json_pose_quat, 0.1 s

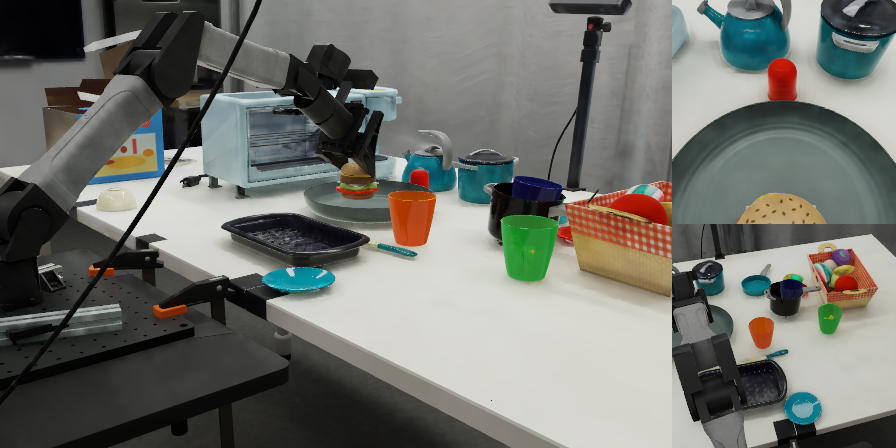R 643 86 86, 80 11 -59, 13 -99 0, 59. Camera -220 -892 328, 62 74 -26, 77 -64 0
{"arm": {"position": [0.643, 0.086, 0.086], "rotation": [0.030, -0.889, -0.059, -0.454], "gripper": 0.059}}

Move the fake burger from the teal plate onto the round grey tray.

{"arm": {"position": [0.643, 0.085, 0.085], "rotation": [0.030, -0.888, -0.056, -0.455], "gripper": 0.018}}
